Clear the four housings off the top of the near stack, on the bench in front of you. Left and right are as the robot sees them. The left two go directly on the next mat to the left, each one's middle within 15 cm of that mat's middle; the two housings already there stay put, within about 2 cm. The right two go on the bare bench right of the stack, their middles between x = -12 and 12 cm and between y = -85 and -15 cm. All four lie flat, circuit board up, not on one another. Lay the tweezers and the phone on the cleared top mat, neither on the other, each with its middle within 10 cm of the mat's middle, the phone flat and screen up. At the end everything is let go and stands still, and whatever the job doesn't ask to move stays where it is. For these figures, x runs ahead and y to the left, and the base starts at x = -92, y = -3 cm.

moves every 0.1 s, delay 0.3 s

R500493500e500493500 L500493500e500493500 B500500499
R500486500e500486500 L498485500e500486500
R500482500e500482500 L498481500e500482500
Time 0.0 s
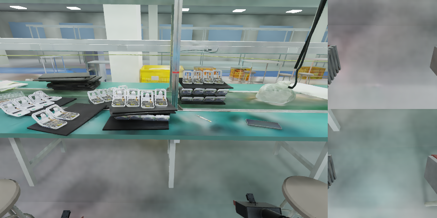C522 R598676383498567574600504500070e603637257 L398688369497567575600502502070e397639242 E500523

R500482500e500482500 L498481500e500482500
R500482500e500482500 L499481500e500482500
R500482500e500482500 L500482500e500482500
R500482500e500482500 L500482500e500482500
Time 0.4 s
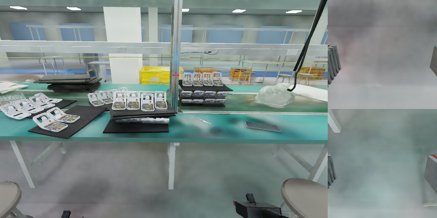C523 R597677382498567574600503499070e602639256 L397689369497567575600502502070e395641242 E500523

R500482500e499483500 L499482500e499482500
R500482499e499483500 L499482500e500482500
R500483499e500482500 L500483500e500482500
R500482500e500482500 L500482500e500482500
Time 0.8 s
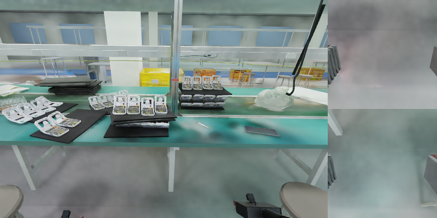C523 R601679376498567574600503500070e606640250 L400690362497566575600502503070e400642235 E500523

R500482500e500482501 L499482500e500482500
R500482500e500482500 L499482500e500483500
R500482500e500482500 L499482500e500482500
R500482500e500482500 L500482500e500482500
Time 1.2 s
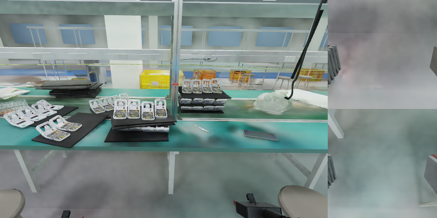C523 R598677381498567574600503500070e603639255 L397689367497566575600502503070e396641240 E500523

R500482500e500482500 L500482500e500482500
R500482500e500483500 L499482500e500483500
R500482500e500483500 L499482500e500483500
R500483500e500482500 L500482500e500482500
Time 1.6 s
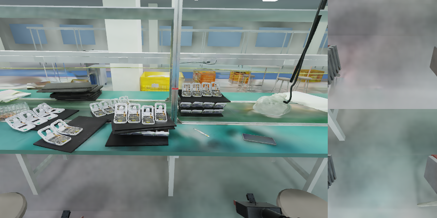C523 R600682379498567574600503499070e605644253 L400694365497566575600502503070e398646238 E500523

R500482500e500482500 L500482500e500482500
R500482500e500482500 L499482500e499482500
R500483500e499482500 L499482500e499482500
R500482500e499482500 L500482500e500482500
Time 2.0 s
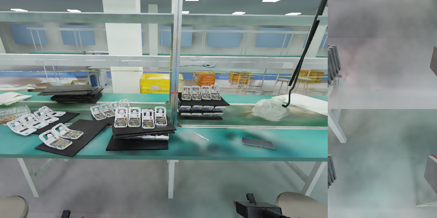C523 R597676381499567574600503498070e601638255 L396688369498566575600502502070e394640242 E500523

R499482500e500482500 L500482500e500482500
R500482500e500482500 L499482500e500483500
R500482500e500483500 L499482500e500483500
R500482500e500482500 L500482500e500482500
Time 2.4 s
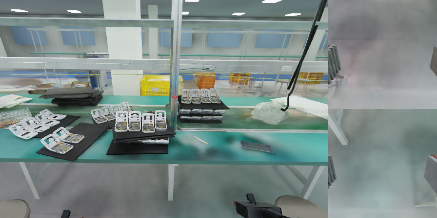C523 R600681376499567574600503499070e605643250 L400693364497566575600502502070e398645237 E500523

R500482500e500482500 L500482500e500482500
R500482500e500482500 L499482500e500482500
R500482500e500482500 L499482500e500482500
R500482500e500482500 L500482500e500482500
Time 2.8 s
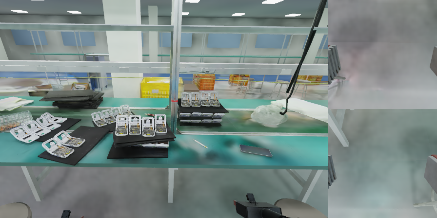C523 R599678381499567574600503499070e603640255 L398690369498566575600502502070e396642242 E500523

R500483500e500483500 L500482500e500483500
R500482500e500483500 L499482500e500483500
R500482500e500482500 L499483500e500482500
R500483500e500482500 L500482500e500482500
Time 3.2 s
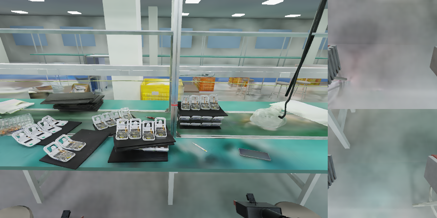C522 R601678380498567574600503500070e608640254 L401690365496566575600502503070e401642238 E500523

R500482500e500482500 L500482500e500482500
R500482500e500482500 L499483500e500482500
R500482500e500482500 L499482500e500482500
R500482500e500483500 L500482500e500482500
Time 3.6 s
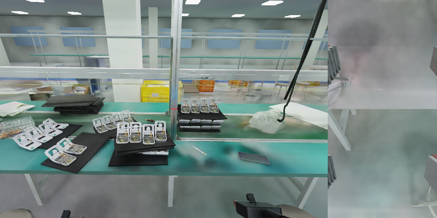C523 R597677379499567574600503499070e602639253 L397689367498566575600502502070e395640240 E500523

R499482500e499483500 L500482500e500482500
R499483499e499482500 L499482500e499482500
R500483500e500482500 L499482500e499482500
R500483500e500483500 L500483500e500483500
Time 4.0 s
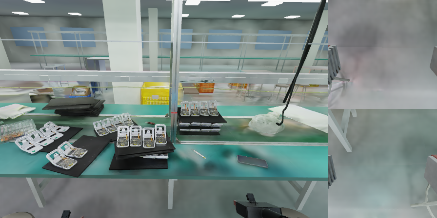C523 R599678380498567574600503499070e603640254 L398690367497566575600502502070e397642240 E500523

R500490500e500490500 L500490500e500490500
R500497500e500497500 L499496500e500497500
Re500500500 Le500500500
Re500500500 Le500500500
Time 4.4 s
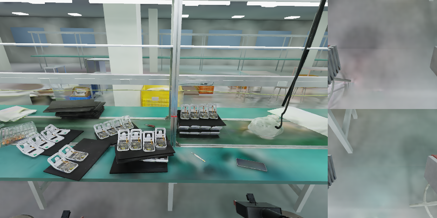C523 R597678380499567574600503499070e601640254 L396690368498566575600502502070e394642241 E500523

Re500500500 Le500500500
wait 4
E500645
E500645
E500600
E500529
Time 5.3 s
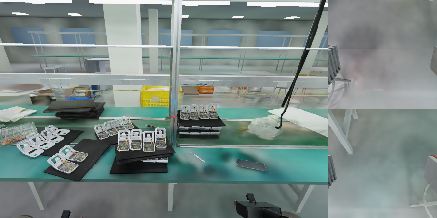C523 R598678381498567574600503500070e603640255 L397690367497566575600502503070e396642240 E500526

hold
hold
R509493494498501500500 L507492497
R517486488496502500500 L514483494499499500500
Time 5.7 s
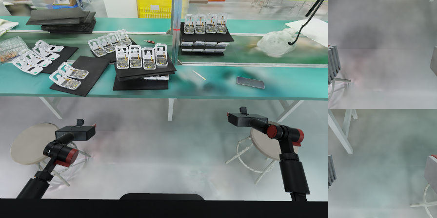C552 R595674376499567574600503499070e600636250 L395686364498566575600502502070e393638236 E500551

R529477480493504501500 L524471490499498500500
R539469473490505501500 L533460487499497500500
R544466471490505500500 L536456486499497500500
R544466470490505500500 L536457485498497500500
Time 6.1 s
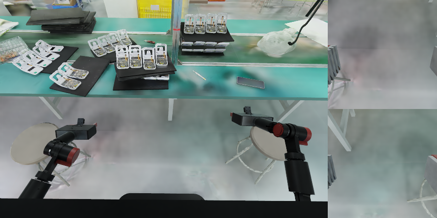C552 R602669370500572570600504495070e604635251 L400678361496567574600502503070e399638236 E500551

R545465471490506500500 L536455485498497500500
R544466470489506501500 L537456485498497500500
R544464470490505501500 L536454485499497500500
R545464471490505500500 L537454485499497499500
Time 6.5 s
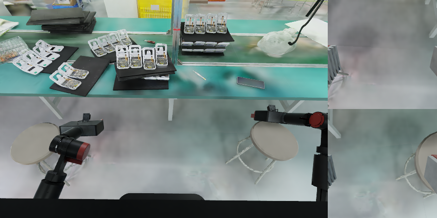C552 R621654357505582557599503486070e614631255 L416659355493569572600503508070e415637237 E500551

R544465471490506500500 L536455486499497499500
R545463470490506501500 L536453486499497500500
R540467473491505501500 L536454486498497500500
R536471476492505500500 L536454486e526481530
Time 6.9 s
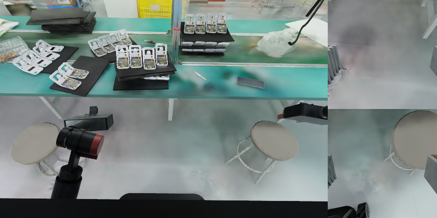C552 R640639344508590543597502477070e627622262 L432640348490570570599503512070e432633243 E500552

R527478483494503500500 L533458487499498500500e517483531
R518485489496502500500 L529463490500498501500
R508492495 L520473492500498500500
R502498498 L514481494e504489520
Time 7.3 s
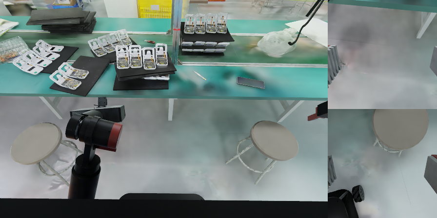C552 R654628334510594532596500471070e637613267 L445623343488572569599503515070e444626251 E500552

L507491498e497496516
L501496501
hold
hold
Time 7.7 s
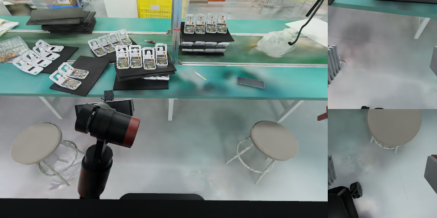C552 R657625332510595530595499470070e640609268 L453613339486572568598503517070e449621259 E500552

B505501500
B510502500
B514503500
B517504500
B518505500
B518505500
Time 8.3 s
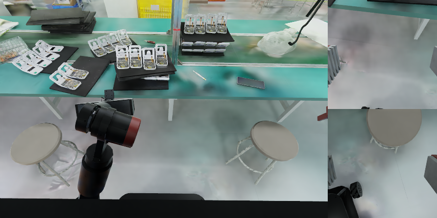C552 R657625333510595530595499470070e640609269 L453612340486572568599503517070e449620261 E500552

B518505500
B518505500
B518505500
B518505500
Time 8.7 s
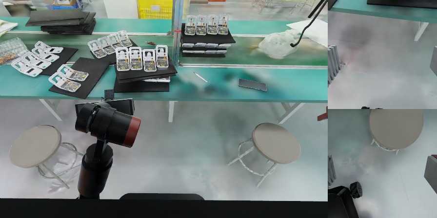C552 R660623333511595530595499469070e643607269 L456610341486572568599503516070e451618262 E500552

B518505500
B518505500
B518505500
B518505500
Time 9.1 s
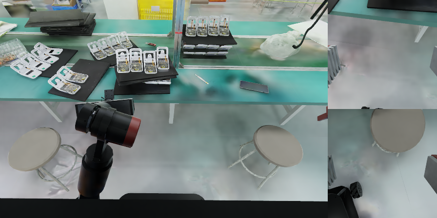C551 R657624333511595530595499469070e640608269 L453611341486572568599503516070e448619262 E500552

B518505500
B518505500
B518505500
B517505500
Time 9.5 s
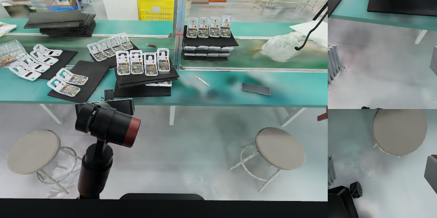C552 R662626331510595530595499470070e645610267 L458613338486572568599503517070e453621258 E500552

B517505500
B517505500
B518504500
B518504500
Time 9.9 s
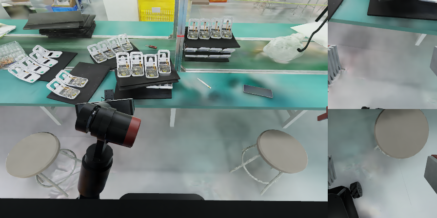C552 R662622336510595530595499469070e645606272 L458609343486572568599503517070e454616264 E500552

B518505500
B518505500
B518505500
B518505500
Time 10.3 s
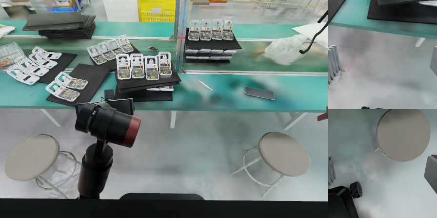C552 R660623334510595530595499470070e643607270 L456610341486572568598503517070e452618261 E500552

B518505500
B518505500
B518505500
B518505500
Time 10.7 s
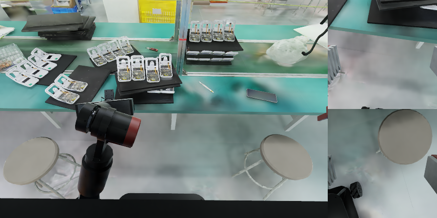C552 R663625337510595530596499471070e647609273 L459612342485572568598503518070e456620263 E500552

B518505500
B518505500
B518505500
B518505500
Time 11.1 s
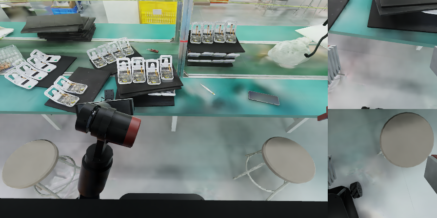C552 R662623335510595530595499470070e645607271 L458610342486572568598503517070e454618262 E500552

B518504500
B518504500
B517504500
B517505500
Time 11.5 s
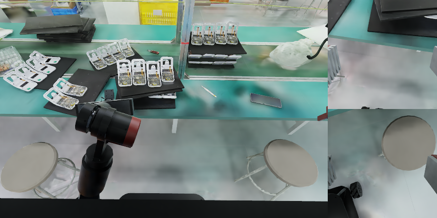C552 R660624333510595530595499469070e643608268 L456611340486572568599503517070e452619261 E500552

B517505500
B518505500
B518505500
B518505500
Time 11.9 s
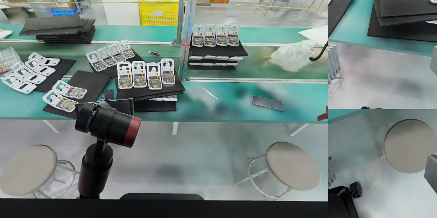C552 R660620340510595530596499470070e643604276 L456607346485572568598503518070e452615266 E500552

B518505500
B518505500
B518505500
B518505500
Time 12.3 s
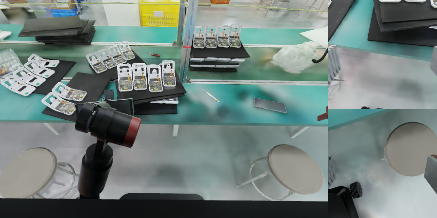C552 R662622332510595530595499470070e645606267 L458609338486572568599503517070e453617259 E500552

B518505500
B518505500
B518505500
B518505500
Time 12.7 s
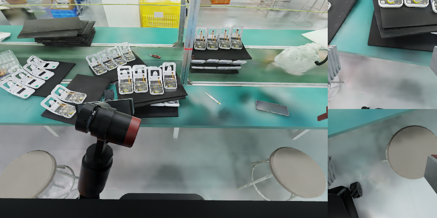C552 R663622333510595530595499470070e646606269 L459609340486572568599503517070e454617261 E500552

B518505500
B518505500
B518505500
B517505500
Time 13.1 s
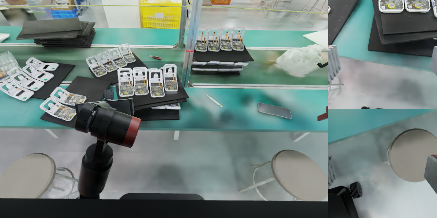C552 R658622336510595530596499470070e642606271 L454609341485572568598503518070e451617262 E500552

B517505500
B517505500
B518504500
B518504500
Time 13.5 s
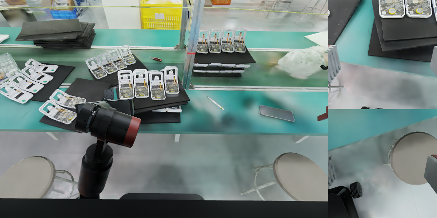C552 R666624334510595530595499469070e649608270 L462611342486572568599503516070e458619263 E500552

B518504500
B518505500
B518505500
B518505500
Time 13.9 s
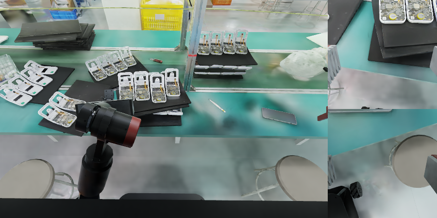C552 R660625329510595530595499469070e643609265 L456612336486572568599503517070e452620257 E500552

B518505500
B518505500
B518505500
B518505500
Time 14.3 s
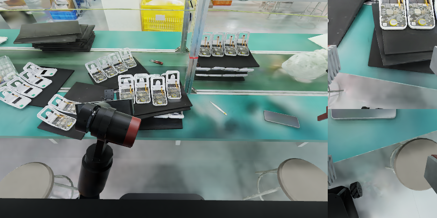C552 R662623336510595530595499470070e645607271 L458610341485572568598503518070e454618262 E500552

B518505500
B518505500
B518505500
B518505500
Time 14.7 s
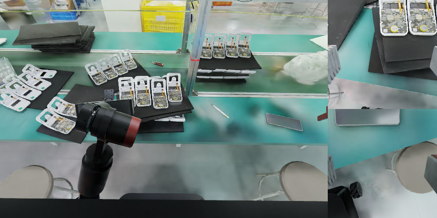C552 R660623335510595530595499469070e643607270 L456610342486572568599503517070e451618263 E500552

B518505500
B518505500
B518505500
B517505500
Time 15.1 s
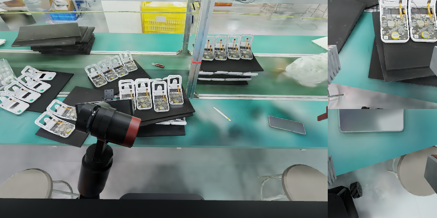C552 R662625334510595530595499470070e645609270 L458612341486572568599503517070e454620262 E500552

B517505500
B517505500
B518505500
B518505500
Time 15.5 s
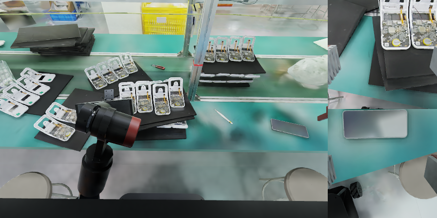C552 R660623335510595530595499470070e643607271 L456610342486572568599503517070e451617263 E500552

B518504500
B518504500
B518504500
B518505500
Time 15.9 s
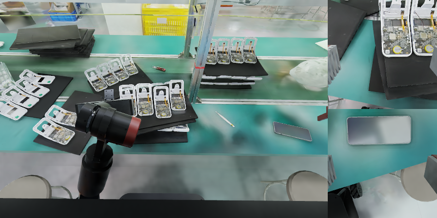C552 R658622339510595530595499470070e641606275 L454609346486572568598503517070e449617266 E500552

B518505500
B518505500
B518505500
B518505500
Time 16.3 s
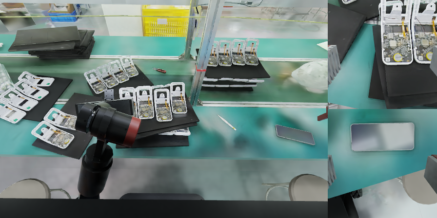C552 R657620328511595529595499468070e639604264 L453607338487572568599503515070e447615259 E500552

B518505500
B518505500
B518505500
B518505500
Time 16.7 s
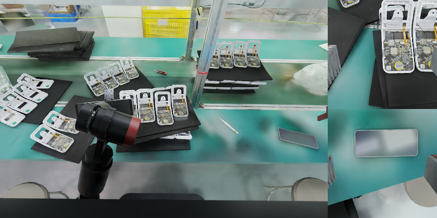C551 R661623336510595530595499470070e645607272 L457610342486572568598503517070e453617263 E500552

B518505500
B518505500
B517505500
B517505500
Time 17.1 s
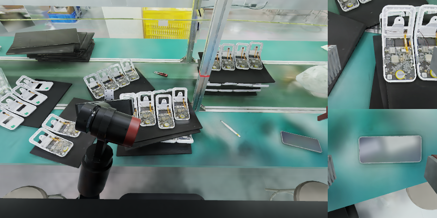C552 R663624335510595530595499470070e647608271 L460611342486572568599503517070e455619263 E500552

B513504500
B508502500
hold
hold
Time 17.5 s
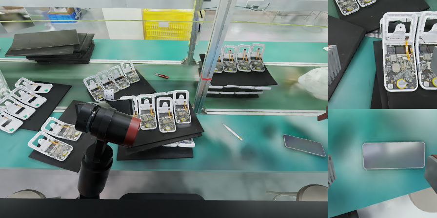C551 R661618335510595530595499469070e644602270 L457605342486572568599503517070e453613262 E500552

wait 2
L499507506500500500491
L498514512500500500491
L497525521501500500477
L495534528501500500480e471515504
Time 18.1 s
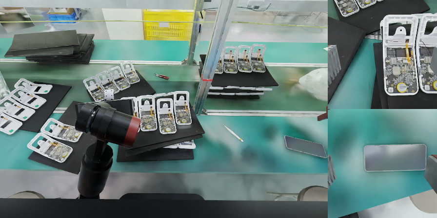C552 R661625331510595530595499469070e644608266 L457612339486572568599503516068e451620259 E500552

L495533527501500501474e470514507
L495528525501500501483
L497521518501500500485
L498514512501500500491
